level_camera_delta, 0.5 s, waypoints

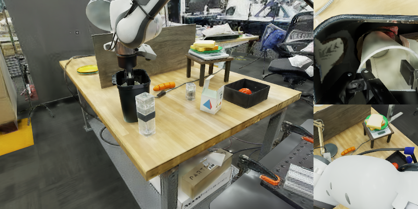R -122 323 745, -1 100 9, 21 9 -97, 50. Camera 420, -2 46 89, 100 4 0

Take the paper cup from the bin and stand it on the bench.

R509455498500500499501
